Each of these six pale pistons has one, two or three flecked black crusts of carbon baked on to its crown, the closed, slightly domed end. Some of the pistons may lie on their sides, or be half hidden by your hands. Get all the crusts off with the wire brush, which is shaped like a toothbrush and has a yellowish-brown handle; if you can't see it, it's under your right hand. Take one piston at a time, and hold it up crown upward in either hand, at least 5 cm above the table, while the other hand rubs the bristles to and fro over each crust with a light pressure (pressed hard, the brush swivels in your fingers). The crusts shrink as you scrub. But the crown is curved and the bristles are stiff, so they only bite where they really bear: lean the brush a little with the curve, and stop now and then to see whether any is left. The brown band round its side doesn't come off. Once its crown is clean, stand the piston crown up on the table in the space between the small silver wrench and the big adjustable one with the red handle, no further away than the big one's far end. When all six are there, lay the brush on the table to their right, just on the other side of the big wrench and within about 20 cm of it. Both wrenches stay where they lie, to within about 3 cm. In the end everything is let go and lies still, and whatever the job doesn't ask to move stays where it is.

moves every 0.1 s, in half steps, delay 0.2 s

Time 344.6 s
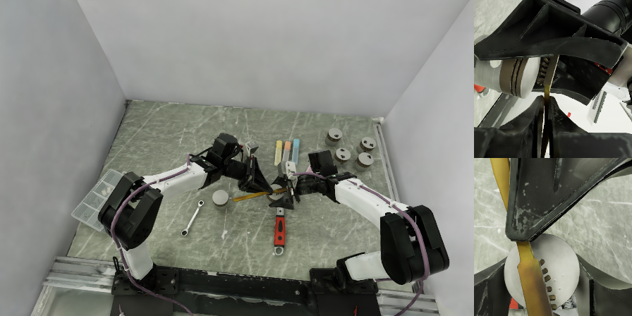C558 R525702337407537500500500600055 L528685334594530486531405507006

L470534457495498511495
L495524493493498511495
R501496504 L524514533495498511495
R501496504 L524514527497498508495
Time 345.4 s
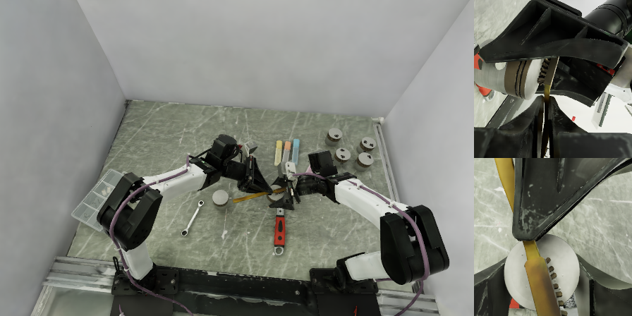C558 R525703336407537500500501600055 L527686334595531489531405503006

R498496502 L527514525493500511495
R499496504 L525514523497500508495
R499496504 L513516506501500506495
R498496502 L488522469497500508495
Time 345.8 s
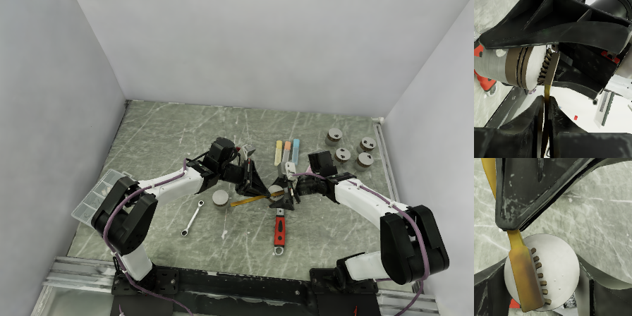C558 R525703336407538500500501600055 L527686333594532489533405503006

R498496502 L476528453495502511495
R498496502 L480500454495506505495
R498496502 L489472463494510499495
R498496502 L472464487487508490495
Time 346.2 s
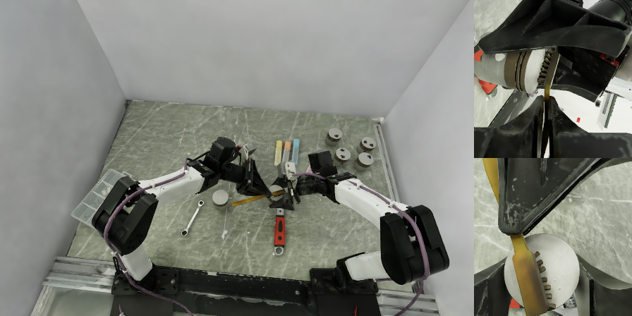C558 R525703336407538500500501600055 L526686331594533490533406500006

L452462500481508480495
L433476513475504479495
L420494524469498480495
L447496515476500485495
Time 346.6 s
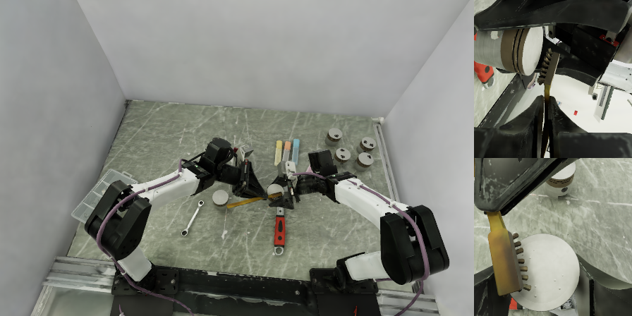C558 R525702337407537500500500600055 L522683330595529488530405503006

L474490499484504488495
L497484490491508491495
L501486490493508493495
L501490490491506495495
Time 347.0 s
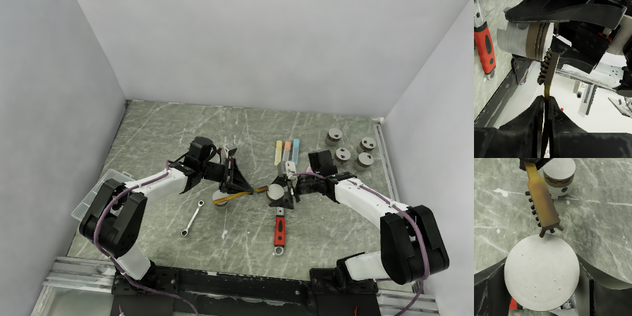C558 R525702337407537500500500600055 L513684334597523490525404512006

L501492492491506495495
L501494494494504497495
L501498496496504499495
hold
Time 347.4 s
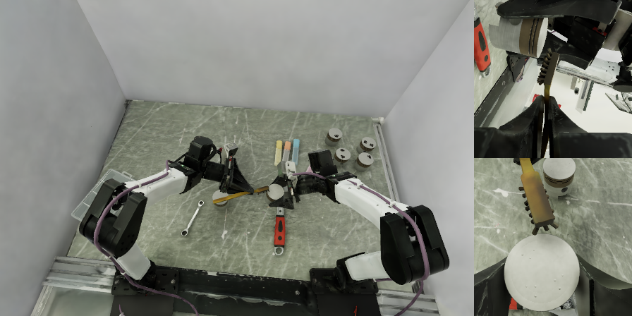C558 R525702337407537500500500600055 L513682333597521488523403513006

hold
L500504502
L500504502
L500504502
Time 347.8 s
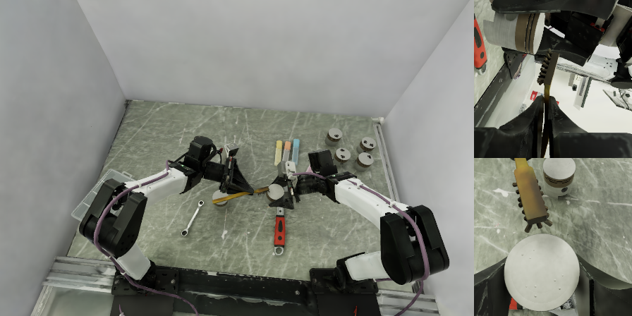C558 R525702337407537500500500600055 L513681333597520486522403514006

L500504502
L500504502
hold
hold
hold
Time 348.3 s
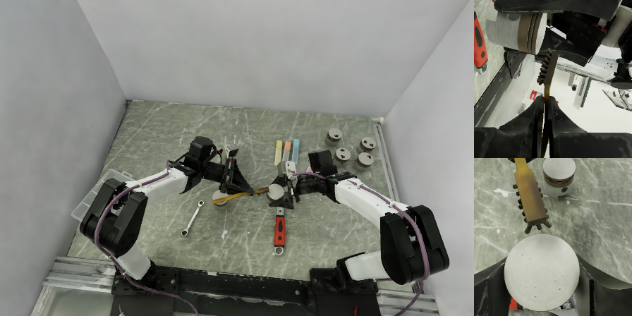C558 R525702337407537500500500600055 L513682333597520486522404515006

L502498504
L502496504
R496480499491508495490 L471494496498498502495
R490460499485516492490 L440490488492494503495
R466418500489522491490 L393474486492486503495
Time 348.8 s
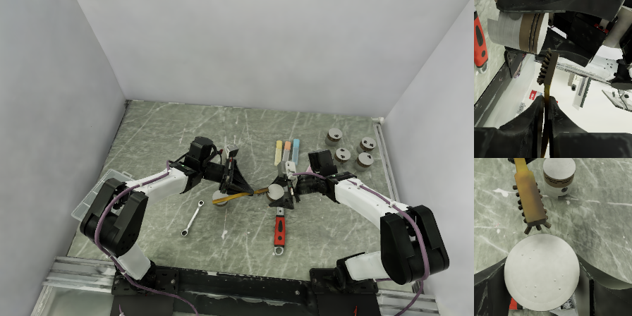C558 R525702337407537500500500600055 L513682333597521486523404516006

R442380507499526492490 L355456484496480501495
R412370503507530495490 L337444489500474498495
R395380501508536499490 L340442492502472498495
R378420494506538501490 L372458494500476498495
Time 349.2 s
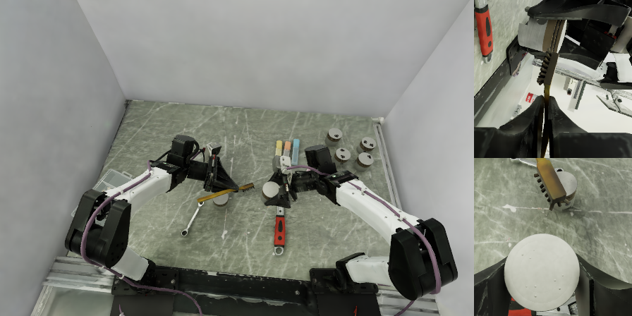C558 R519691334408539502504504600055 L498677335597522495522404519006

R364446493507540505490 L405464498499482496495
R360478496507540509490 L451472492501494496495
R357498502510538513490 L478478485
R373536512508538513490 L494484483501504496495
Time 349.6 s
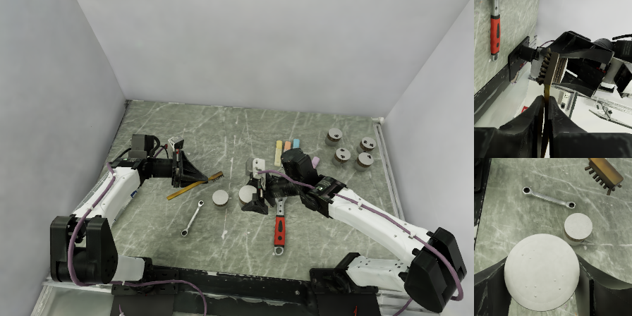C558 R500683325410542506508503600055 L478671338597522512519404521006

R389564514508536513490 L496486486
R412576517508532513490 L497486490
R430582517508530513490 L497486492
R442574520510526515490 L497486492
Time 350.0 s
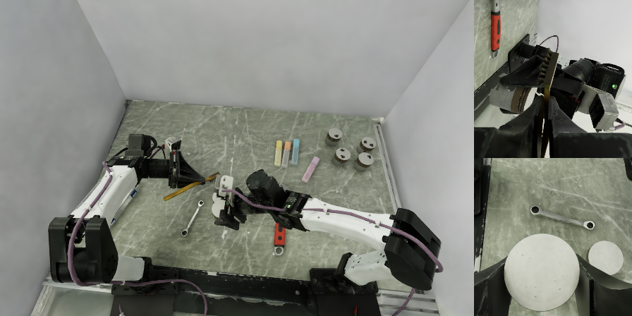C558 R483694318411545511514504599055 L477671337597522511520404521006

R448568521512522517490 L497488494
R458554522512518515490 L499492496
R466546520510516515490
R473524522510516517490
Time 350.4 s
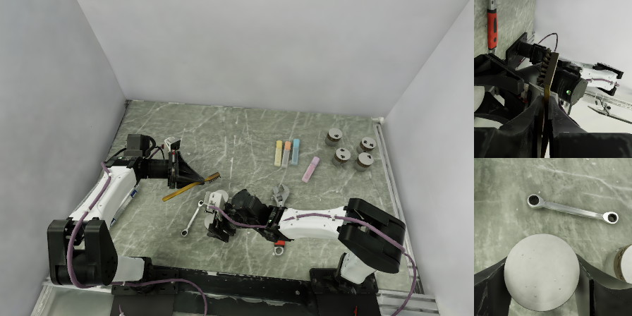C558 R477713315414549514519505598055 L477669336597521511518404520006

R477508523512514517490
R481502523512514517490
R485502522510512515490
R488504520510512513490
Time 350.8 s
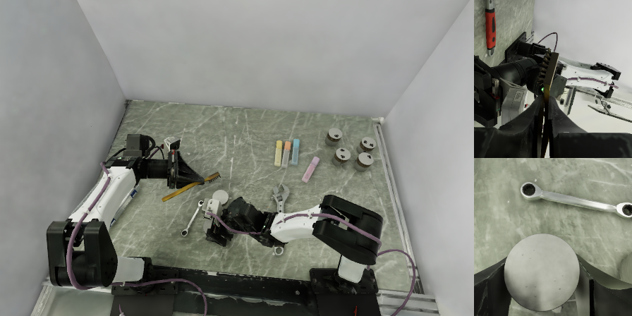C558 R475722315415550515521505598055 L477669336597520511518404519006

R492506517507512509490
R496506517507512507490
R498506514505512505490
R500506514504512503521
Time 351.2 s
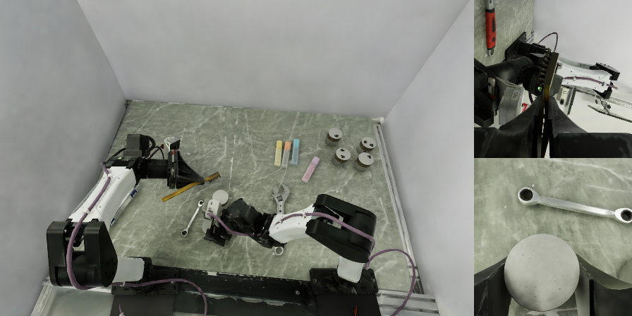C558 R474722316413546517521504598055 L477669336597520511518404519006

R502506514504512501521
R502506514504512501521
R502506512504512501500
R502508512504510501500
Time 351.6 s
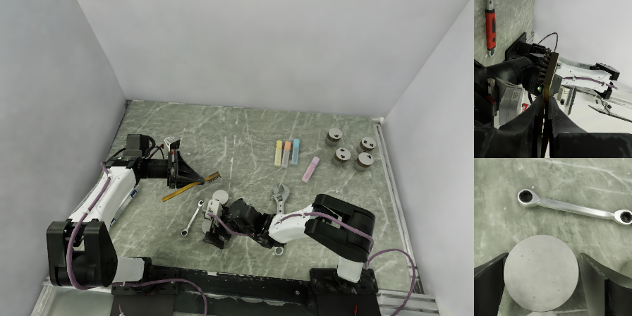C558 R473722316412545517521504598074 L477669336597520511518403519006

R503508508502508500500
R501502508502506500500
R518494498497504494500
R537488487494500487500
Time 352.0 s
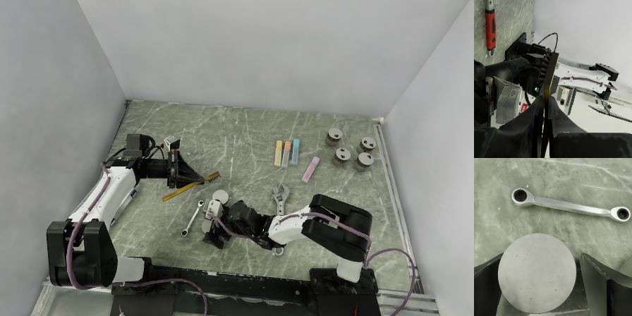C558 R473724317413545521524503597076 L477669336597520511518403519006

R550450483492502487500
R557402489493504493500
R564380508494518501500
R574388525490530501500
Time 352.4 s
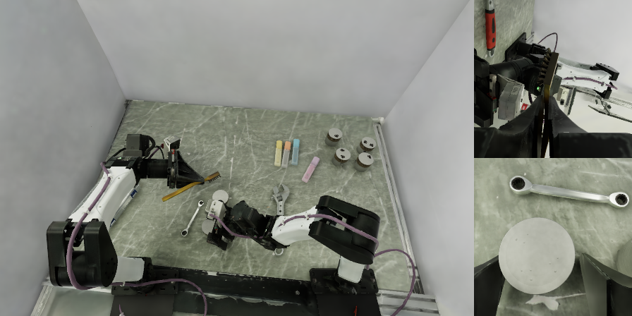C558 R478721316415549521526503596076 L477669336597520511518403519006

R596444544483548494500
R614492558476560487500
R623520563474566485500
R625524561472568487500
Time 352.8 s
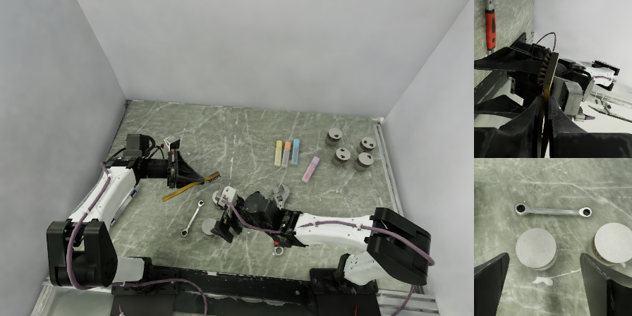C558 R485702319416543532538506592076 L477669336597520511518403519006

R623512561477570491500
R621504561479572495500
R619502561481572496500
R621506561481572496500
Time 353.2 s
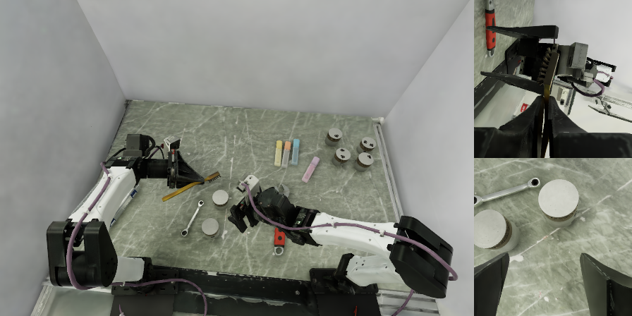C558 R500703328431550552566513574076 L477669336597520511518403519006

R623508559481574494500
R622508555483574494500
R620506553485574496500
R618498555487574496500
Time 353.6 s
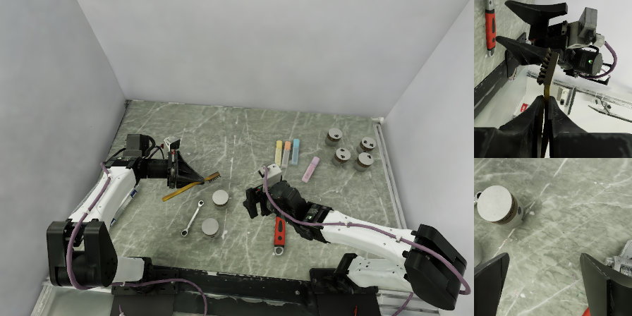C558 R515703338452555569587518546076 L477669336597520511518403519006

R616490558492574497500
R615480560494574497500
R613480560496574497500
R614486558495574493500
